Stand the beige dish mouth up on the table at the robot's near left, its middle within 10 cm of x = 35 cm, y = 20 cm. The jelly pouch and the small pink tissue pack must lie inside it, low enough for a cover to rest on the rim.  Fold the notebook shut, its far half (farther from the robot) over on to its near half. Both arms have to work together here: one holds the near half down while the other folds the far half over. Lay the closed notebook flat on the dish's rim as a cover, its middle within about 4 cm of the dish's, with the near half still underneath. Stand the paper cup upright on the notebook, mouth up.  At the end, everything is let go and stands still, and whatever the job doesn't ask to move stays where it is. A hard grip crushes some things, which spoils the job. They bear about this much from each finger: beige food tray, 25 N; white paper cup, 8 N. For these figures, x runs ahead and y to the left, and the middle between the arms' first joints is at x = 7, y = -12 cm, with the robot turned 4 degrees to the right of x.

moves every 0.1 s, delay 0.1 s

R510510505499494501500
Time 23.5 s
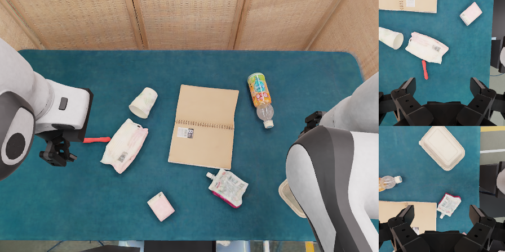C569 R562640285500600500490500400085e551557167 L436640297501600502493502400085e426557177

R520520510498489501500
R525526512498486502500
R530534509496484502500
R532539504496482502500
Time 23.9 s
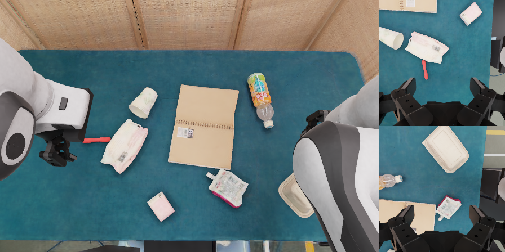C569 R566643287498600499499499400085e553555171 L436640297501600502493502400085e426557177

R528536501496483501500
R527538497497483501500
R527540494497482501500
R525539493498483501500
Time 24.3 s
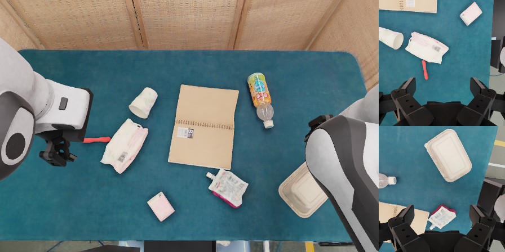C569 R574653287497600495515495401085e555552179 L436640297501600502493502400085e426557177

R525542491497483501500
R525544491497482501500
R525544491497482501500
R524546491497483502500
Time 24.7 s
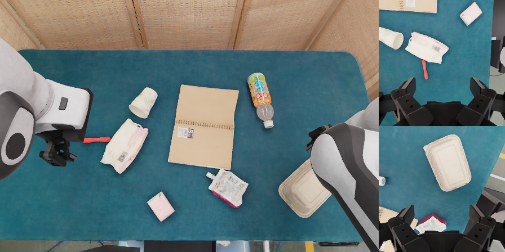C569 R582664285496600492531493405085e558550185 L436640297501600502493502400085e426557177

R524547491497483502500
R523547491497483501500
R523548492497483501500
R522547494497484501500
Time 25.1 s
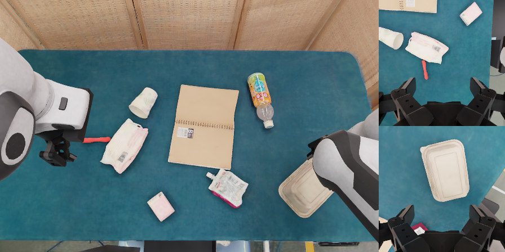C569 R588676283495599489546492411085e560549195 L436640297501600502493502400085e426557177

R520543495497485501500
R515534496498488500500
R511529498498491500500
R508525500499493500500
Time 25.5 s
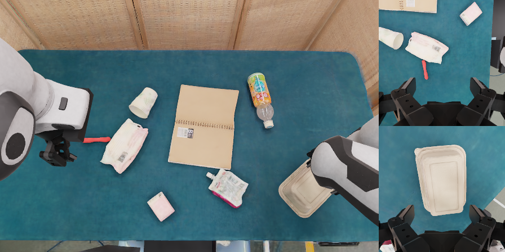C569 R594687281496599486556491418085e562549206 L436640297501600502493502400085e426557177

R506522501499495500500
R505520501500496501500
R504517501500497501500
R503515501500497501500
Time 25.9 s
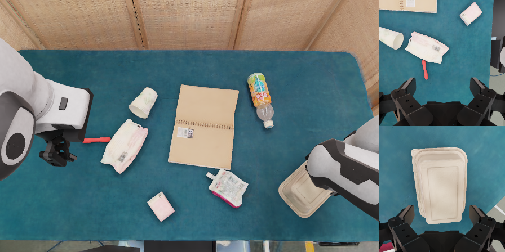C569 R596694281497599485560490421085e563549213 L436640297501600502493502400085e426557177

R503514501
R502513502
R502513502500498501500
R502511502
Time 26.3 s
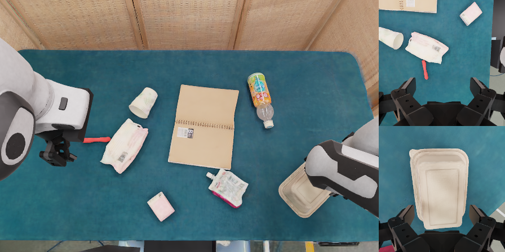C569 R596696281497599485561490421085e564550216 L436640297501600502493502400085e426557177

R502508502
R501506502
R501504502
R500503502
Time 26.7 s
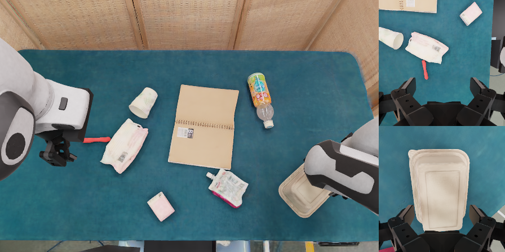C569 R597698281497599485562490422085e564550218 L436640297501600502493502400085e426557177

R500503501
R500503501
R500503500
hold
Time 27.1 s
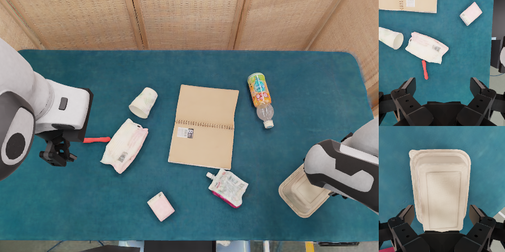C569 R597698281496599485562491422085e564550219 L436640297501600502493502400085e426557177

hold
hold
hold
hold
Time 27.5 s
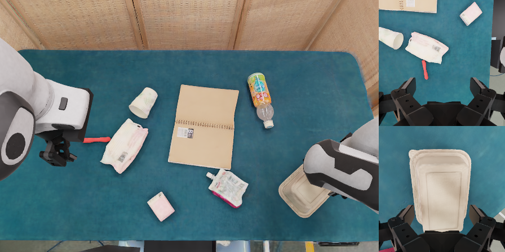C569 R597699281496599485562491422085e564550220 L436640297501600502493502400085e426557177

R499503500
R499507500
R499507499
R499509498
R499510498
R498510498
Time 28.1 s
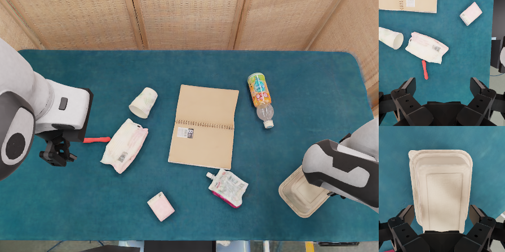C569 R597700281496599485562491422085e564551222 L436640297501600502493502400085e426557177

R498509498
R498509497
R499507497
R499506497
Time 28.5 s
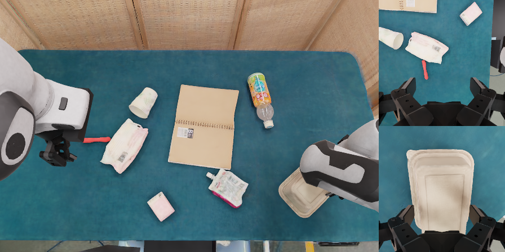C569 R597703281496599485562491422085e564551225 L436640297501600502493502400085e426557177

R499504497
R499502497
R498501498
R498501498
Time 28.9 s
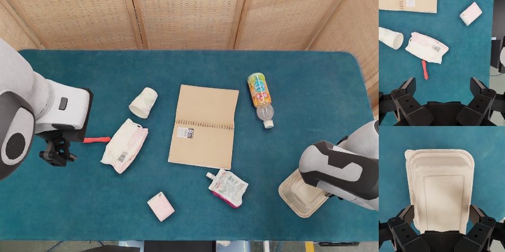C569 R597704281497599485562490422085e564552226 L436640297501600502493502400085e426557177

R498501498
R498501498
R498501498
R499500498
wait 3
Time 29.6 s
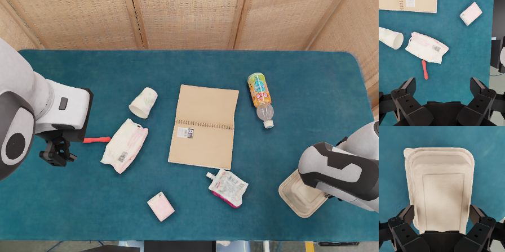C569 R597704280496599485562490422085e564552226 L436640297501600502493502400085e426557177

R501498499
R503498497
R504498495
R505498494
R505498494
R505497493
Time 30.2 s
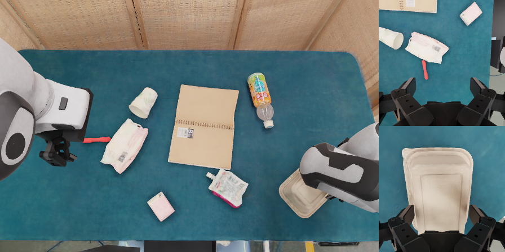C569 R598704279496599485562490422085e564552226 L436640297502600502493502400085e426557177

R504498494501499501500
R504498494502499501500
R504498494503499502500
R503498494504500503500
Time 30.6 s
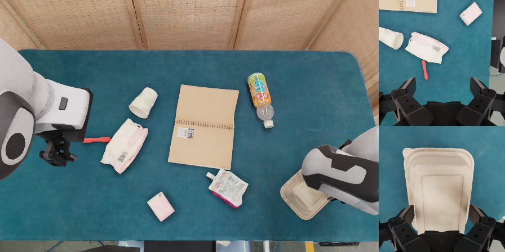C569 R599705278496599486563491423085e565552225 L436640297501600502493502400085e426557177

R503498495504500504500
R503498495504500504500
R503498495505500503500
R503499495505500503500
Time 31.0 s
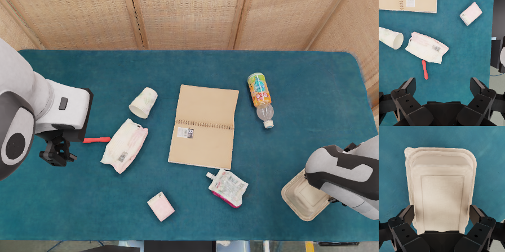C569 R599705277492599489563496422085e565552225 L436640297501600502493502400085e426557177

R502499495504500503500
R502499496503500503500
R502500496
R502502495
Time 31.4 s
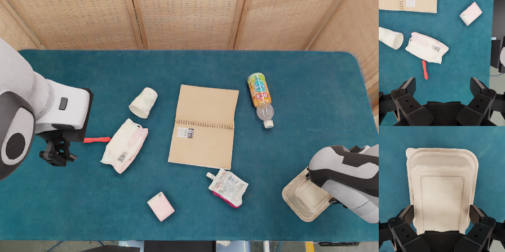C569 R600705277490599493563501422085e566552224 L436640297501600502493502400085e426557177

R501504494
R501506492
R501508491498500500500
R500510489
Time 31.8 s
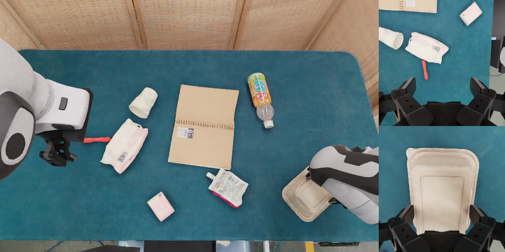C569 R600706277489599494563503422085e566552224 L436640297501600502493502400085e426557177

R500509489497500500500
R500509489497500500500
R501502493
R502494496499500500500
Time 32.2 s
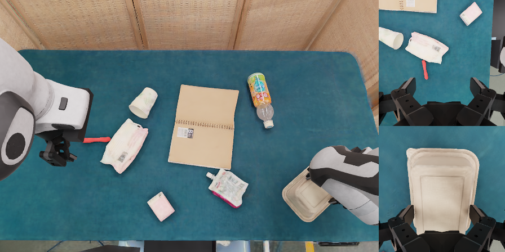C569 R600706277489599495563503422085e566551224 L436640297501600502493502400085e426557177

R502482496
R502471496
R499458496498502500500
R497449496498502500500
R497444496498502500500
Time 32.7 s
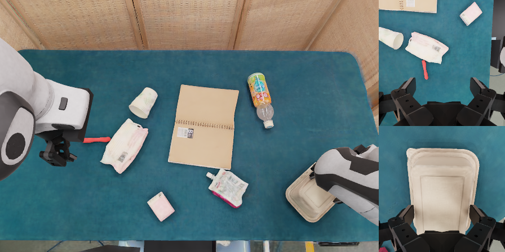C569 R601700276491599494565501424085e565550217 L436640297501600502493502400085e426557177

R497443496498502500500
R498457496498503500500
R499472496498503499500
R500485494497502499500
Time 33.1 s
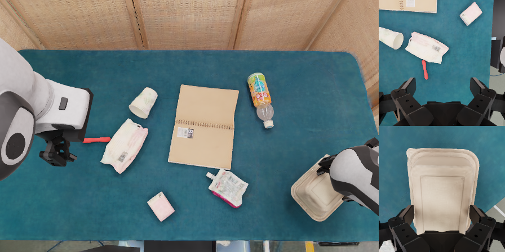C569 R600687277490599495564503423085e563549202 L436640297501600502493502400085e426557177

R501493493496502499500
R501496493496502499500
R501497493496502499500
R501496495497501499500
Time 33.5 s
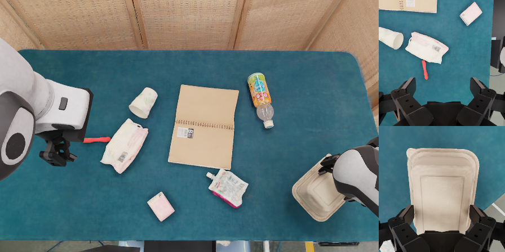C569 R600685276490599494563501423085e562549199 L436640297501600502493502400085e426557177

R501496498
R501496500
R501497501
hold
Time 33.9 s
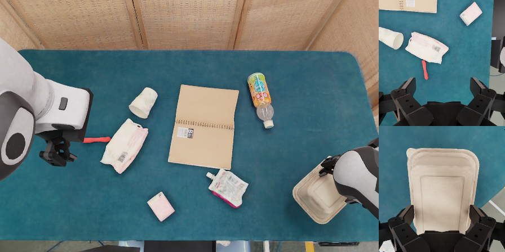C569 R600684275491599492563500422085e562549198 L436640297501600502493502400085e426557177

hold
hold
hold
R495488505499501502500 L502498505498501496460
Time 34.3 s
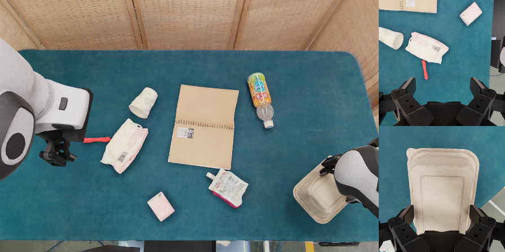C569 R600684275491599492563500422085e562549198 L436640297502600502493502400085e426557178

R491474510498501504500 L504496510496502493460
R489470513499501505500 L505495513496502491460
R481469523499503511500 L507495516494503489460
R472474529497504516500 L508495517492504488469
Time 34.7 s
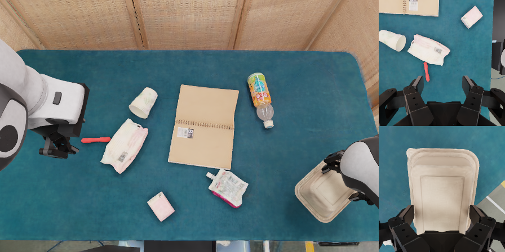C569 R599678277488599490562499422085e561549197 L436638299506600502493502400057e426556180

R471481529497503516500 L509496515492504489478
R470485532496502517500 L509496517492504489488
R470487534495502518500 L509496517492504489500
R472489533495502518500 L509496516492504489500
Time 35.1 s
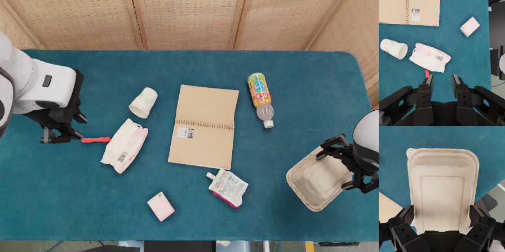C569 R590670284473596487558505419085e562549199 L437637303516599497491498400030e424553187

R470489532495502519500 L508495517492504489500
R467489529495502520500 L509494518492504488500
R468490525495501519500 L508494517493504489500
R466490521496502519500 L508495518493504489500
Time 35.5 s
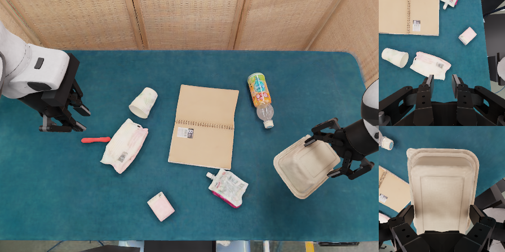C569 R580664291456588483553510416085e563549207 L439635307526596491488494401030e423551195

R463489519496502519500 L508495518492505488500
R464490517497502518500 L508495518493505489500
R462490516496502519500 L508495519493505488500
R459489515496503519500 L508494520493504488500
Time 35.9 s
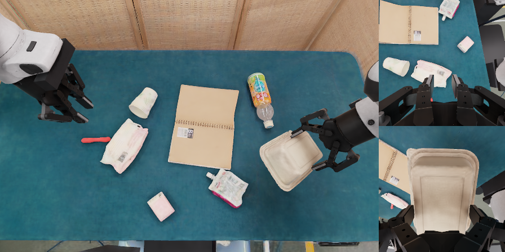C569 R569659294441578479549514414085e563549212 L441634311535592485485490402030e423549203

R463491514497503518500 L507495518493504489500
R461492512496504519500 L507494519493504488500
R459491510496504520500 L508494520492505488500
R465494509496504517500 L507495519493505489500
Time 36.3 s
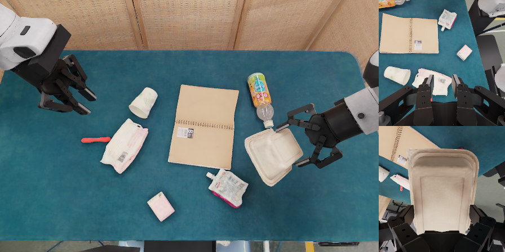C569 R556654295427564477543517411085e563549216 L442632316545587479482486403030e424548212

R464494509496504517500 L507495520493505489500
R460493509496505519500 L507494521493505488500
R465495509496505517500 L507495519494504489500
R462496508496505518500 L506495521494504488500
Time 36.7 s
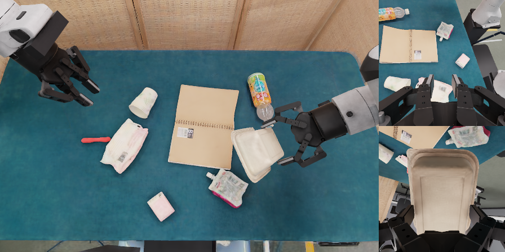C569 R545649296416549476537520409085e563550220 L444630320553581473478483404030e425549222

R459496508495506519500 L507494522494504487500
R466499507496506516500 L505495518495504489500
R463500508495506518500 L505495520494505489500
R460499509494507520500 L505494522493505487500
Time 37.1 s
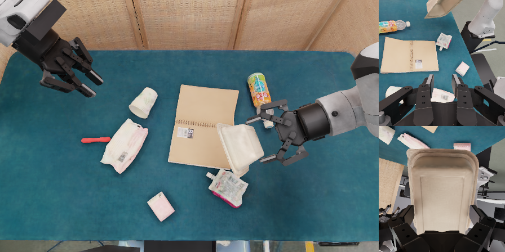C569 R534645296408532477531520407085e562551223 L446628324560573468474480405030e426550231

R469502509496506516500 L504495519495504489500
R466503510496506517500 L503496521494504489500
R462502512495507519500 L503495521494504487500
R469503511497506516500 L502495518495504489500
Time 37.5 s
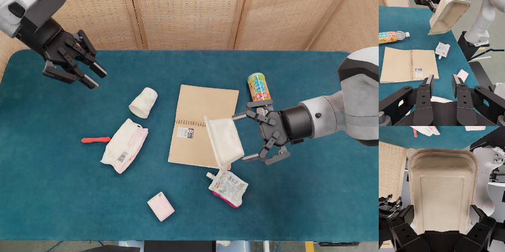C569 R524642297403514479524518405085e561552228 L448626329566565463469478407030e426553241

R466506512496507517500 L502495520495504489500
R463506515496508519500 L502494521494504487500
R470507514497507516500 L502495518495504489500
R467509515496507516500 L504498516495504489500
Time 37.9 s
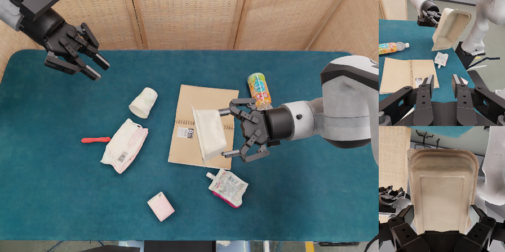C569 R513639299402495482517516403085e559554235 L450624333572556458465477409030e427556249

R463509517495508518500 L507500513495504488500
R469509516497508515500 L507500510496504490500
R466511516496508516500 L509503506497503493500
R463511518495509518500 L512504503499503495500
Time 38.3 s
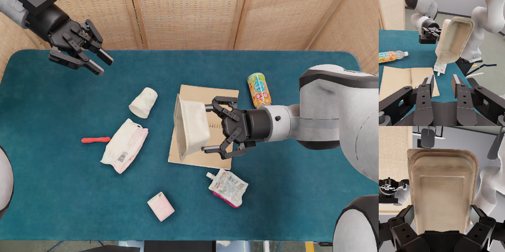C569 R503638302404478486512512401085e557558242 L452624336575548454461475411030e427560256

R471511516496508515500 L511502501500502496500
R467514516495508516500 L512503498500502496500
R466514518495509517500 L513506495500501497500
R471514518496508514500 L512506495
